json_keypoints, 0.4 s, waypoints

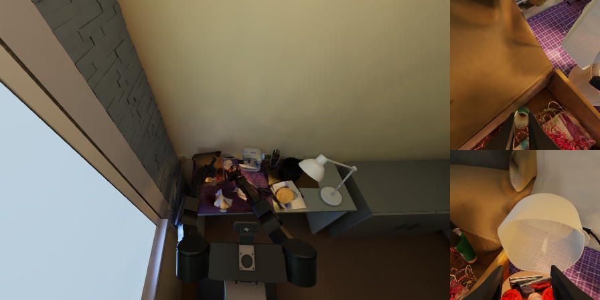R 633 75 76, 80 55 -25, 57 -82 0, 43. L 626 182 76, 59 -33 -74, -49 -87 0, 12. Camera -95 61 1216, 63 3 -78, 3 -100 -2
{"right": {"points": [537.8, 9.0, 105.1, 615.2, 101.4, 75.7, 651.3, 49.5, 75.6]}, "left": {"points": [555.1, 221.5, 165.1, 617.7, 168.0, 76.3, 633.4, 196.2, 76.3]}}

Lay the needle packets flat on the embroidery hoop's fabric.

{"right": {"points": [537.6, 8.4, 103.4, 617.8, 96.8, 73.9, 648.2, 53.1, 73.7]}, "left": {"points": [555.2, 218.2, 162.6, 614.8, 159.2, 74.1, 636.1, 196.5, 74.0]}}
